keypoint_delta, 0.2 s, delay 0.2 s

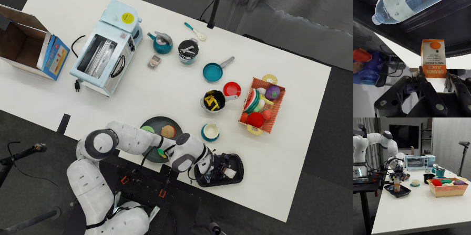R 260 1308 -50, 68 58 -44, 52 4 85, 35. Camera 1395, 0 98 17, 100 0 0

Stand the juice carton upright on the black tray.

R508507514526501539489497480
